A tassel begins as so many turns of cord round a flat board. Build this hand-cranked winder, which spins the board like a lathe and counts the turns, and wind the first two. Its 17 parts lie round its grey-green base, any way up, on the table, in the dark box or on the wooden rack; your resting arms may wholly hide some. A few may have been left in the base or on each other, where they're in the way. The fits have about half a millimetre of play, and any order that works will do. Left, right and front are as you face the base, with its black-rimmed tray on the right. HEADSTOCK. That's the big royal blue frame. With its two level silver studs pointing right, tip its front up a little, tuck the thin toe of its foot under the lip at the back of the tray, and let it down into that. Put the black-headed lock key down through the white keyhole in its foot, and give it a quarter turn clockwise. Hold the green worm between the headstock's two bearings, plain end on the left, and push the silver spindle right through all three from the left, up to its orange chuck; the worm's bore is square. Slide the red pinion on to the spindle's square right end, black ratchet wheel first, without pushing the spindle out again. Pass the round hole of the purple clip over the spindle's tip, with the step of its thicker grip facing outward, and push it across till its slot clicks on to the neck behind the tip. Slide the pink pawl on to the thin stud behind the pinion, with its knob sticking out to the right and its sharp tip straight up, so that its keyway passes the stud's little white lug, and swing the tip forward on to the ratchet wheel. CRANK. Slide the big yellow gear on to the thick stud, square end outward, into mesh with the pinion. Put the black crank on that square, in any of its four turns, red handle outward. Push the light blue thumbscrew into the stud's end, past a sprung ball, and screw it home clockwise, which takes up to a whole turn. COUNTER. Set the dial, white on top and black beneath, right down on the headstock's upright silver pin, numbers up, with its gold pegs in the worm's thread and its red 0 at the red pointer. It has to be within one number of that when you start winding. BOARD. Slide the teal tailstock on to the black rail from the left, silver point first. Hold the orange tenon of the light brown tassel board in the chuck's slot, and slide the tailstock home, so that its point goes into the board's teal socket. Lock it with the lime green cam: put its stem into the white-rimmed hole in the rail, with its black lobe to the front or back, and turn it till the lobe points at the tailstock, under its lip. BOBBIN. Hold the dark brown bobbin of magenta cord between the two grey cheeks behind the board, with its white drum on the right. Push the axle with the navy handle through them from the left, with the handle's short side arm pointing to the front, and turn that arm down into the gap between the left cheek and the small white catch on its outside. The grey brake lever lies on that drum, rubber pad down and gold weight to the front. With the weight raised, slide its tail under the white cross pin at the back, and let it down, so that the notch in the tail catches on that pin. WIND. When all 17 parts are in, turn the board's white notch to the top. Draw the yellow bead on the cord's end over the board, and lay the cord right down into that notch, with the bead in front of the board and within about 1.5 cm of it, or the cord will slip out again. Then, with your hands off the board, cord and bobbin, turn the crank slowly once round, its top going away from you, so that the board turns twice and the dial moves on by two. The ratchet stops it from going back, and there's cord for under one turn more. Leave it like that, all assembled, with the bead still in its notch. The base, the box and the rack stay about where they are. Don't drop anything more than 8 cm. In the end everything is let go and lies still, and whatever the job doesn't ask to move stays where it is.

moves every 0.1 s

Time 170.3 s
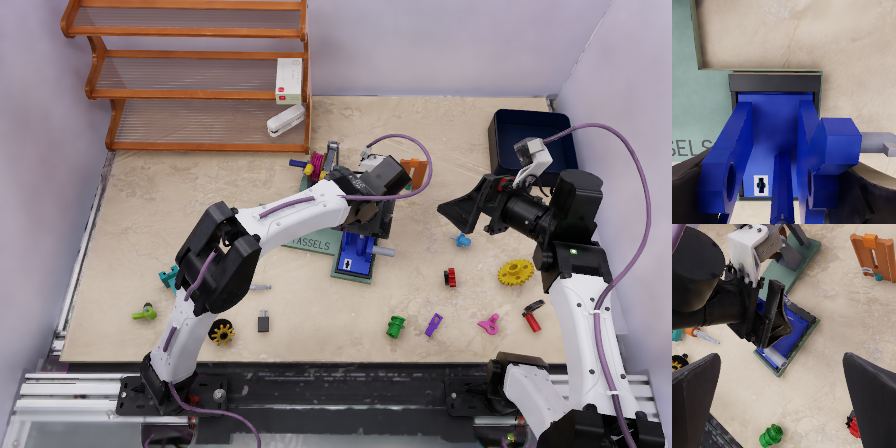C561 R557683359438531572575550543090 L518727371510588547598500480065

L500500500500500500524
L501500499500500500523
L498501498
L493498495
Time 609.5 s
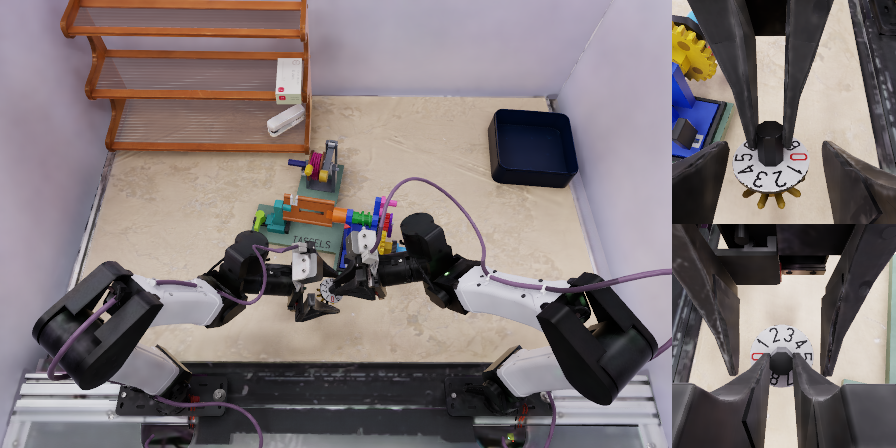C561 R502716331405530496496500600016 L506720331597525502503500400070

L483501493498503502500
L482502491498503502500
L479501493
L480505493497501502500
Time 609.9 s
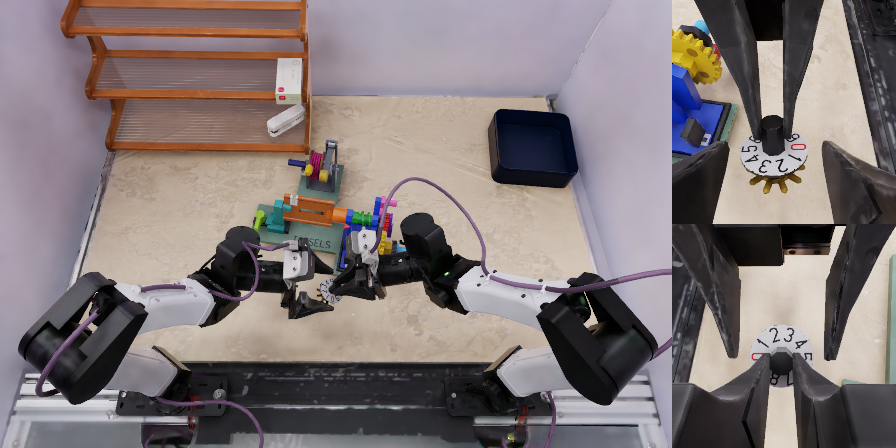C561 R502716331405530496496500600016 L503717331597523501501502400070

L479508493496500503500
L480509493496499503500
L483509492497499503500
L484509492496499503500
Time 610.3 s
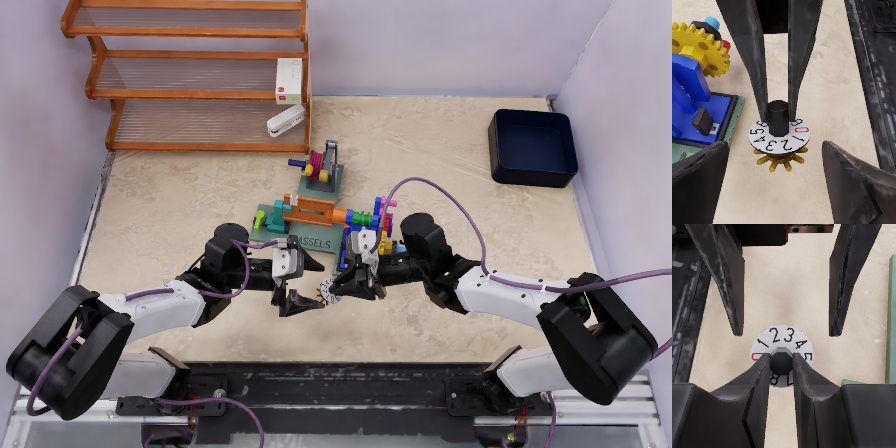C561 R502716331405530496496500600016 L499715332597522502502503400070

L485510493496499503500
L485510493496499503500
L486511493496500503500
L489512492495500503500
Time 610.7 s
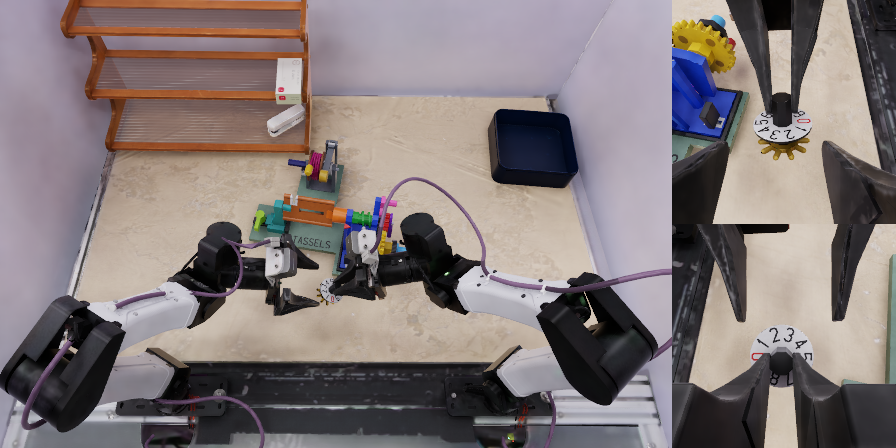C561 R502716331405530496496500600016 L497714333597522503503504400070

L491513492495500503500
L493513491495500503500
L494512492496500503500
L494512493496500502500
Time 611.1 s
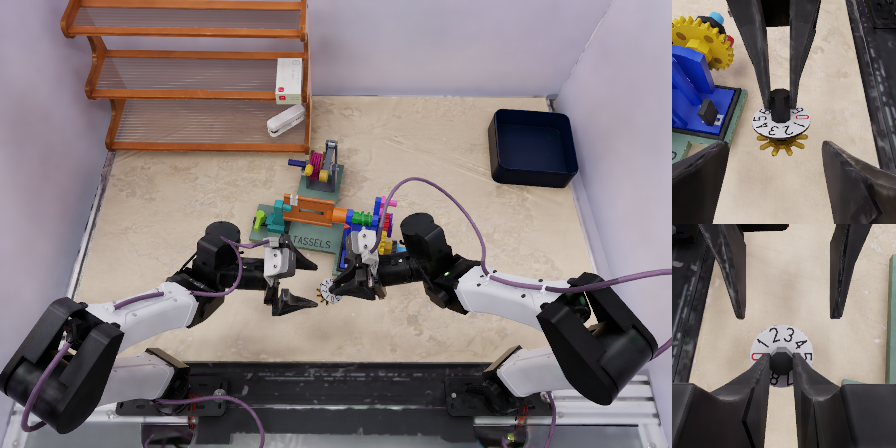C561 R502716331405530496496500600016 L496715332597523503502504400070

L494512493496500502500
L495510494496500502500
L497506496497500502500
L499503498
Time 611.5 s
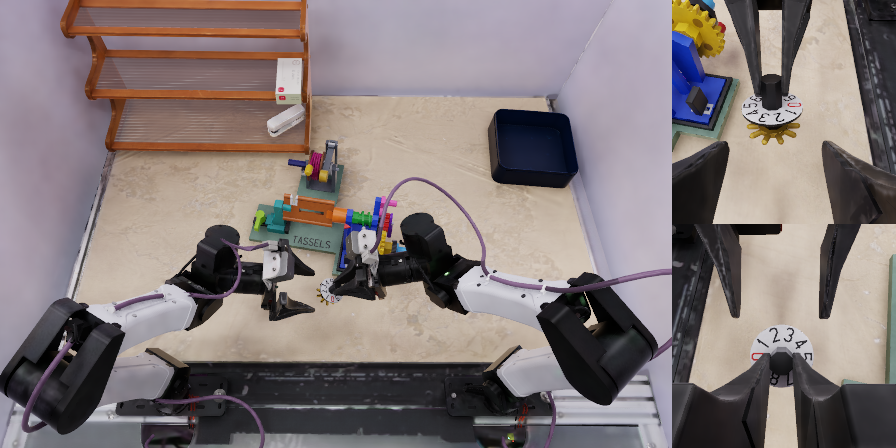C561 R502716331405530496496500600016 L495717331597525502502500400070

hold
hold
hold
hold
R510499517493523493490
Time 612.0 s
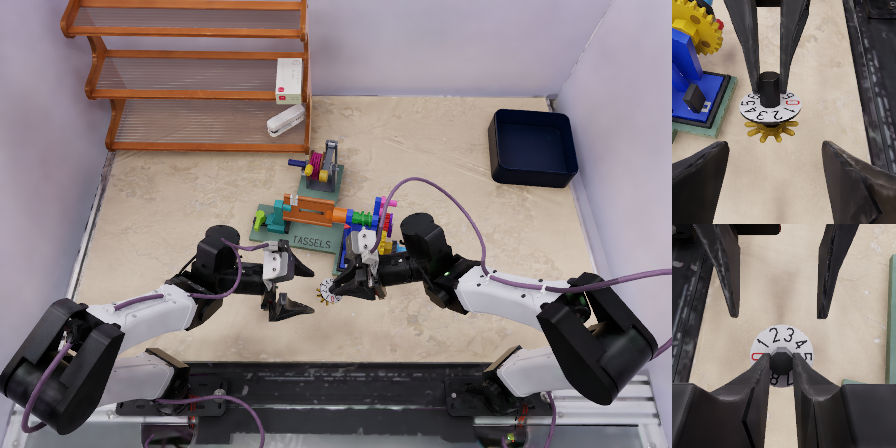C561 R502716332405530497497500600016 L495718330597525502502499400070

R521498533486546486490
R529490541484559483490
R533484541484563483490
R533479541486562484490
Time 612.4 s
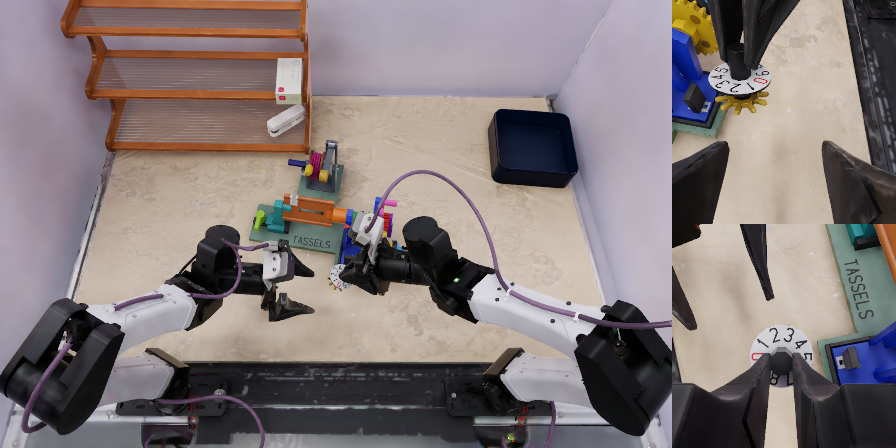C561 R507713339416544533540508591015 L495718330597525502502499400070

R534476541487561485490
R535475537488560485490 L503483535505477492488
R537473534489560486490 L505466569509454484488
R538474531489559485490 L511471575507449483478
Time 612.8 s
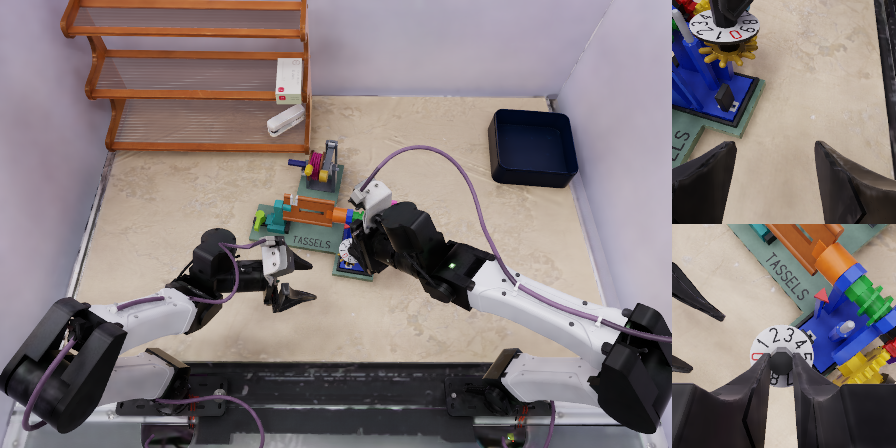C561 R512703349446557562579510560015 L495716338596521520520503402057

R540477528488559484490 L517478567503453484486
R530472532490555487490 L512484545501467487490
R519465536493551491490 L505483531501477489500
R516484527496539492490 L500479523503485491500
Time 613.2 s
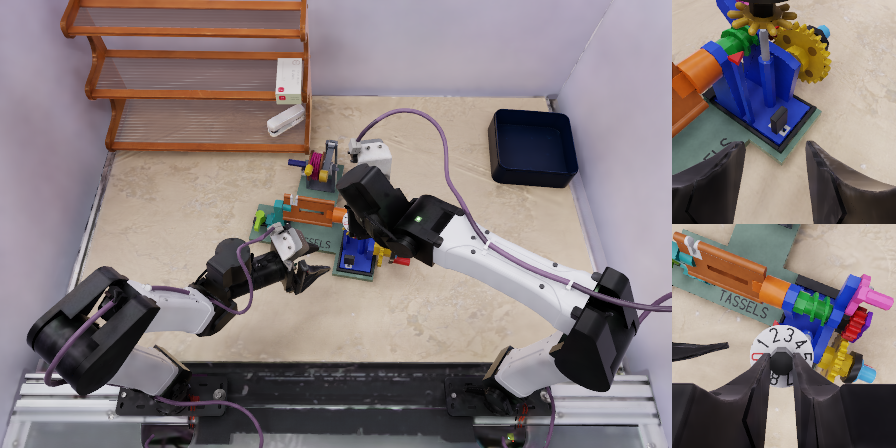C561 R512694361482567572598508517015 L499715349587515546547501412046

R520506515497529491490 L500482516503490493500
R526517502497518491490 L501487511502494495500
R523511499499512492490 L502488508502496495500
R517502501501508494490 L503490506502497496500
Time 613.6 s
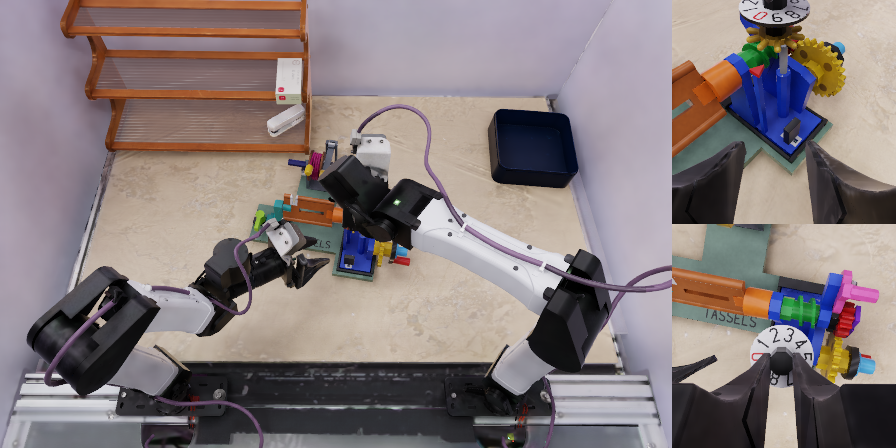C561 R514697363495571571600505502015 L498713351585512551552500414046

R515499501502506495490 L503493504502499497500
R514499501502505494490 L503496503
R514499502502505495490 L502497502
R512499501502505495490 L501498501
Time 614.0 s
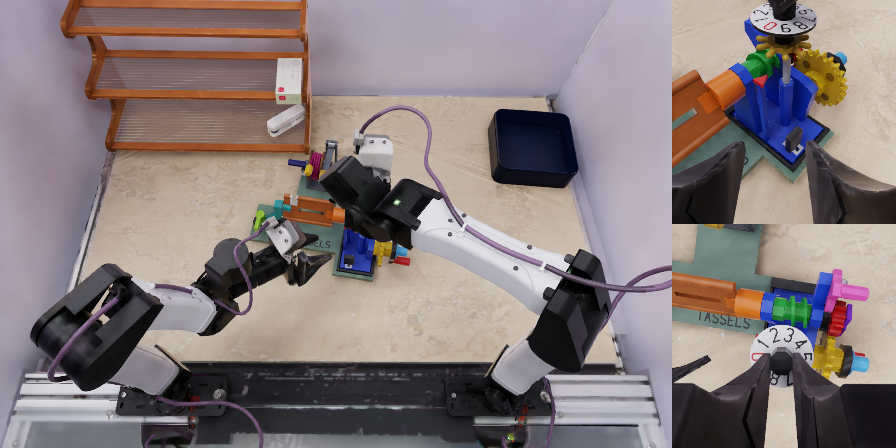C561 R516697363499570571600502499015 L499711352585509552552500415046

R509499501502503496490
R506499501501502498490
R502499501
hold
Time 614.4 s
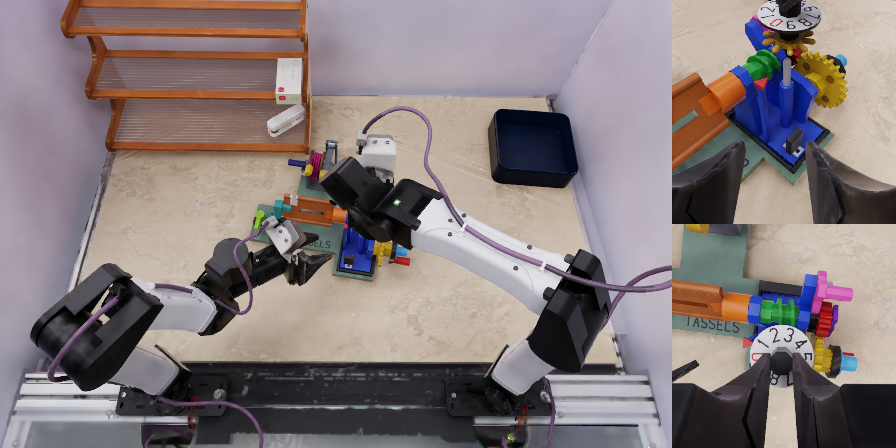C561 R518697363503569572600499497015 L499711352585509552552500415046

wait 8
R498502500
R497505500498500502490
R497506500
R497509500497501502490
R497511500497501501490
R497512500497501501490
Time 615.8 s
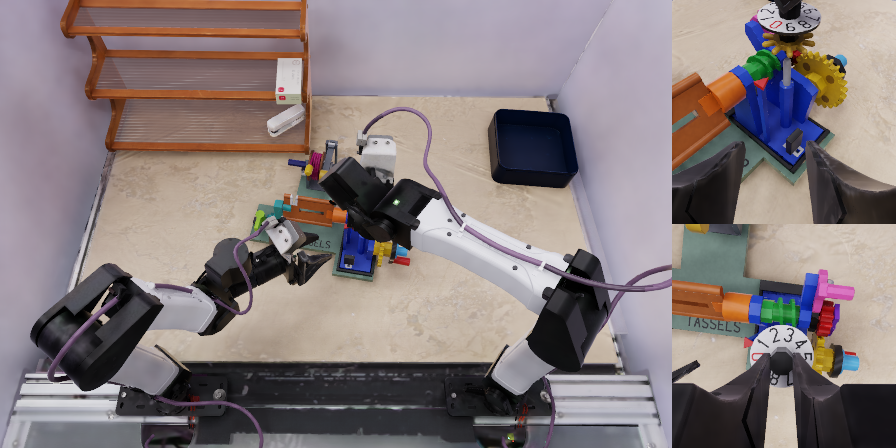C561 R518697363503570572600500496016 L499711352585509552552500415046

R497511500497500501490
R498509500
R498507500
R499507500
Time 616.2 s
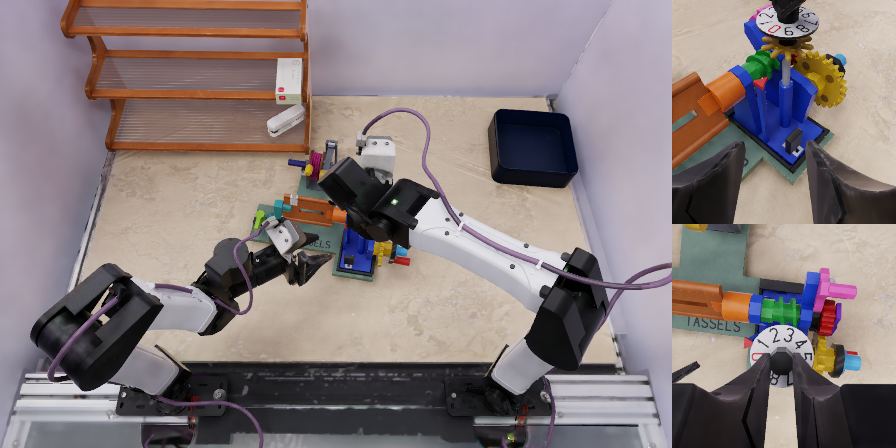C561 R518698363503570571600500496016 L499711352585509552552500415046

R498507500
R498507500
R498505500
R498503500
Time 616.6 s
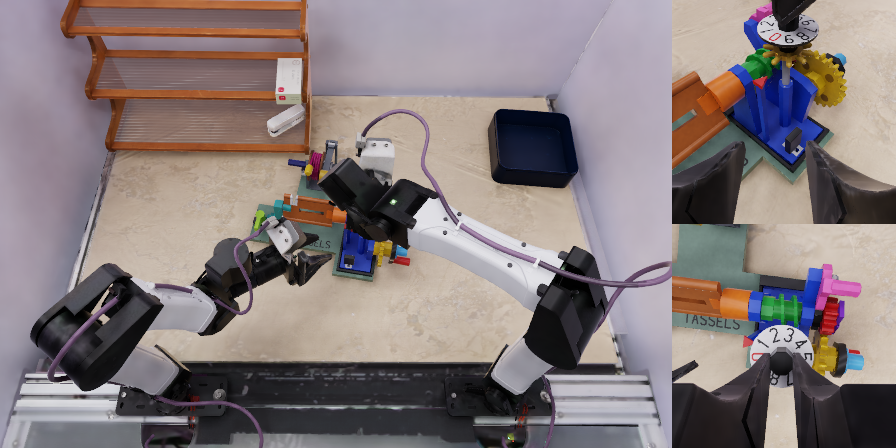C561 R518700363502572570600500496016 L499711352585509552552500415046

hold
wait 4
R502500501
R503501501500501498490
R502501501
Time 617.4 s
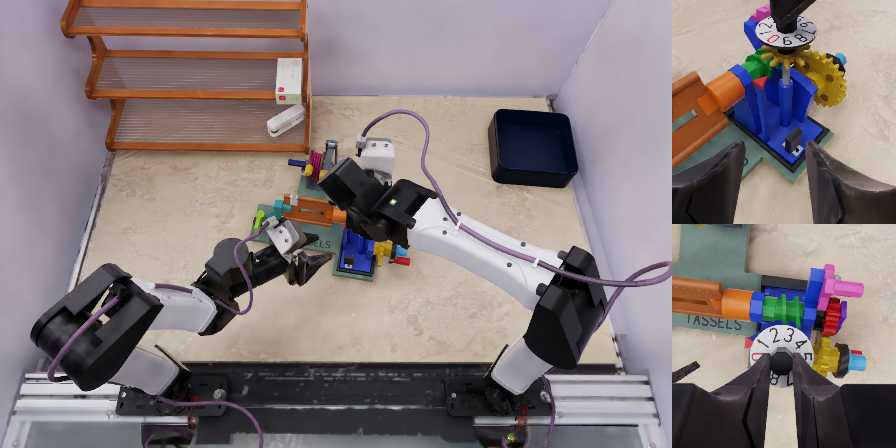C561 R518700363502572570600501496016 L499711352585509552552500415046

R502501501
R502500500
R502498500
R502497500
R502498500
R502498500
R502498500
R503498500
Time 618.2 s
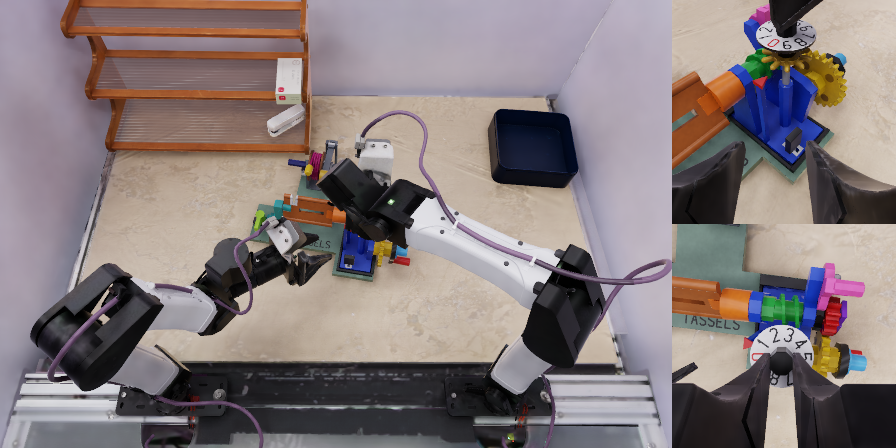C561 R518701363503572569600500496016 L499711352585509552552500415046

R502497501
R501497501
R500497501
R499497501
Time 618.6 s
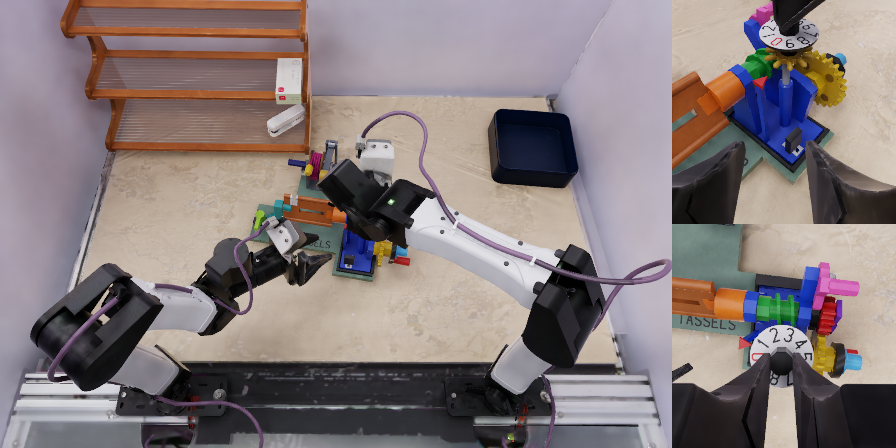C561 R518701363504572569600499495016 L499711352585509552552500415046

R499497501
R499498501
R499498501
hold
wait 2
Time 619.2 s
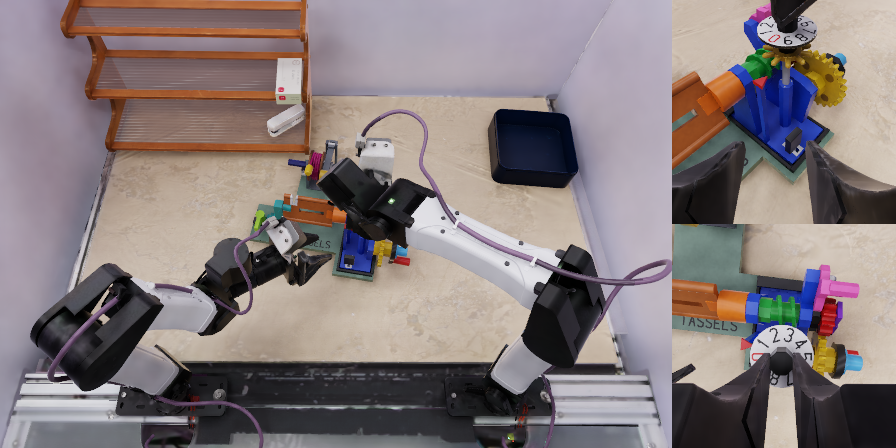C561 R518700363504572570600499495016 L499711352585509552552500415046

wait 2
R499501500500500501490
R498503501501499502490
R498505500
R499507500501499501490
R500508498
R501507498
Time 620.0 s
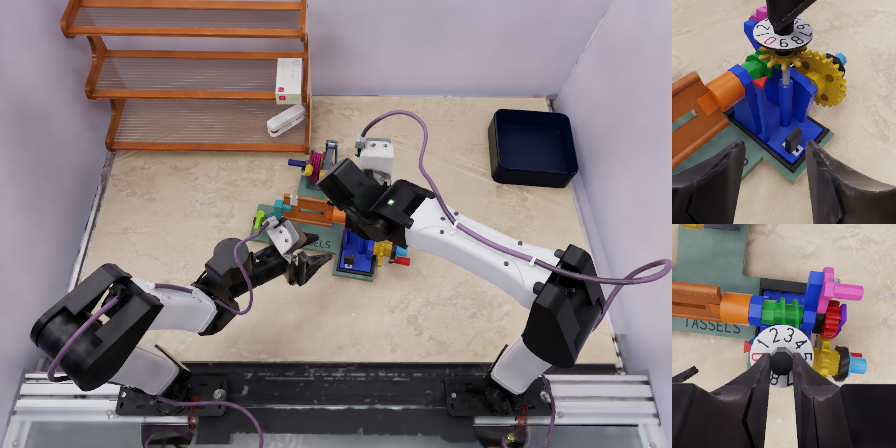C561 R518701364503571570600500495016 L499711352585509552552500415046

R501505498
R502505498
R502505498
R502505498
R502504498
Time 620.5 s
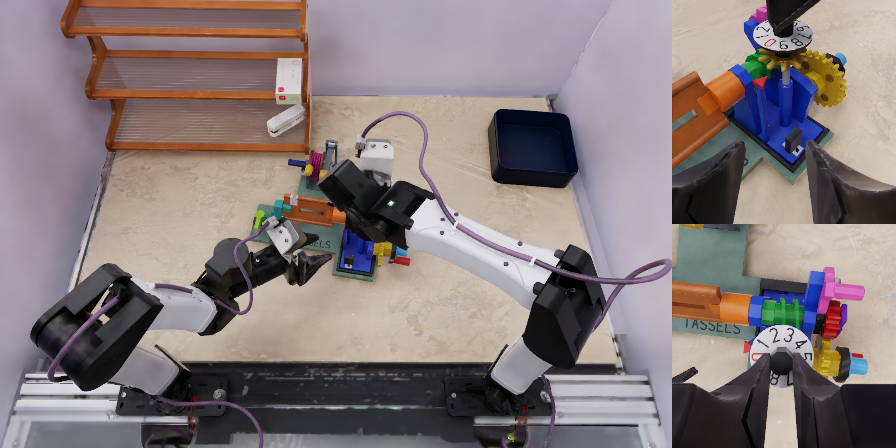C561 R518701364503571571600501495016 L499711352585509552552500415046

R502503498
R502504498
R501504499
R501503499
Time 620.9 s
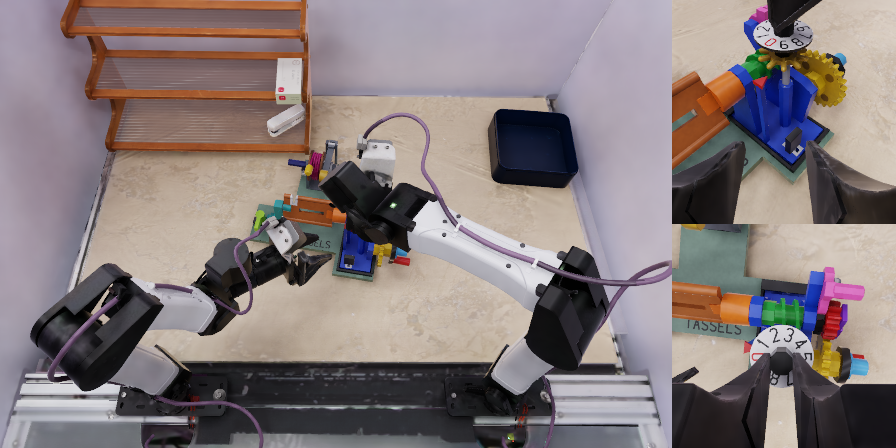C561 R518701364502570571600502495016 L499711352585509552552500415046

R501503499
R501503499
R501503498
R501503498
R501503498
R501503499
R502503498
R503502496
R503502496
R503502496
R504502497
R504502497
R504502497
R503502497
R503502497
R503502497
R503502497
R503502497
R502500498
